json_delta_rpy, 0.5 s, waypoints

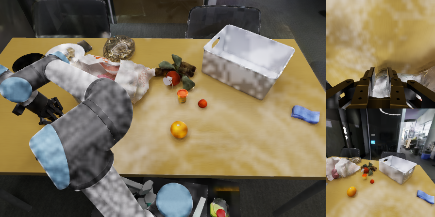R 250 504 93, 6 -45 -89, 100 6 3, 20. Camera -214 -2 852, 61 10 -78, 16 -99 -1

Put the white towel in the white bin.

{"arm": {"position": {"x": -52.4, "y": -34.4, "z": 205.9}, "rotation": {"roll": 37.2, "pitch": -5.2, "yaw": -24.0}, "grip": 0.00}}
